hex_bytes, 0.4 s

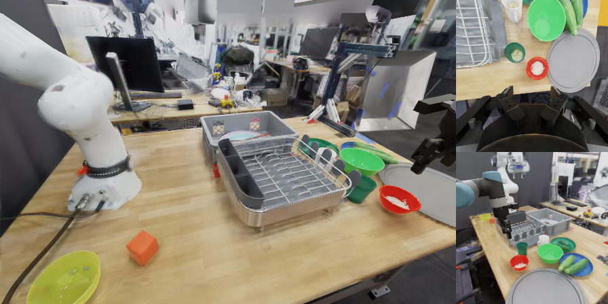R 525 286 376, 11 99 8, 97 -13 21, 85. Camera 500, 1 55 83, 100 -1 0

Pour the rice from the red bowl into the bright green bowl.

7C375DABF72786143B005
